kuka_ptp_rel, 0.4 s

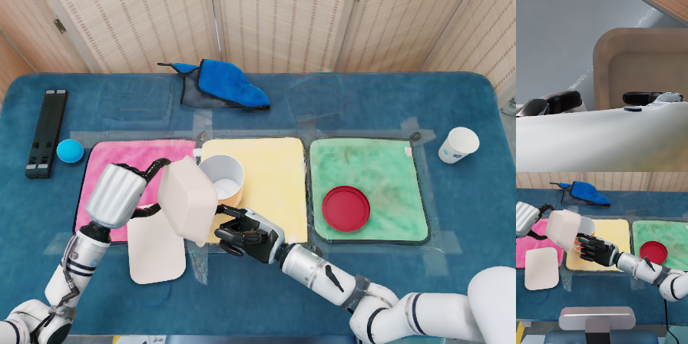R joints 59 -99 7 -80 -79 47 111, 386 75 228, 5 72 69, 72 46 -52, 42, tips -5 96 126, -15 132 145, -20 83 87, -35 85 76, -54 85 73. L joints -44 -87 5 -66 78 87 3, 482 192 189, 38 -62 -69, 71 -29 65, 88, tips 5 76 142, 16 154 148, 23 82 86, 33 89 71, 50 88 64. Camera 212 -13 850, 41 1 -91, -2 -100 -2

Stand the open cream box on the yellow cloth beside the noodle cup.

R: PTP_REL {A1 1.91, A2 0.82, A3 2.34, A4 -3.14, A5 4.64, A6 -1.66, A7 -4.30}
R: GRIP(39.8)
L: GRIP(44.2)
